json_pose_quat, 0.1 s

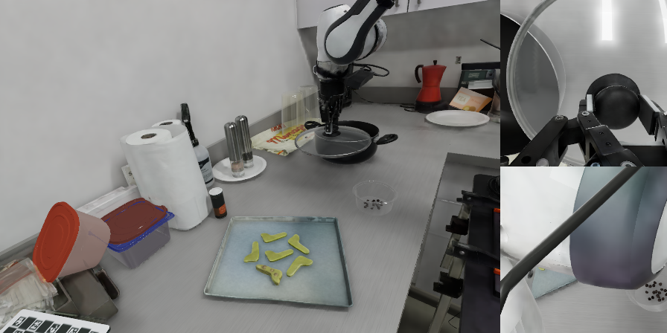R 575 -183 184, 0 -3 -100, -1 100 -3, 47. Camera 251 594 488, 60 -66 -45, -77 -62 -13
{"arm": {"position": [0.575, -0.183, 0.184], "rotation": [0.001, -0.003, 1.000, -0.015], "gripper": 0.047}}

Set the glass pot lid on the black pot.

{"arm": {"position": [0.580, -0.218, 0.197], "rotation": [-0.001, -0.012, 1.000, 0.001], "gripper": 0.007}}
